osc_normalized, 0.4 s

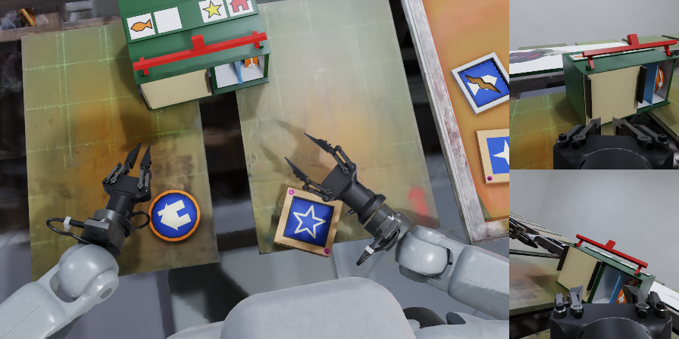R 381 -132 153, 79 61 -6, 58 -73 36, 61. L 444 170 129, 86 -35 -37, -38 -93 0, 19. Camera 112 5 1153, 24 -4 -97, -18 -98 0

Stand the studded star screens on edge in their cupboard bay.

[-0.373, -0.208, -0.051, -0.331, -0.367, 0.046, -0.39, 0.000, 0.000, 0.000, 0.000, 0.000, 0.000, 0.58]
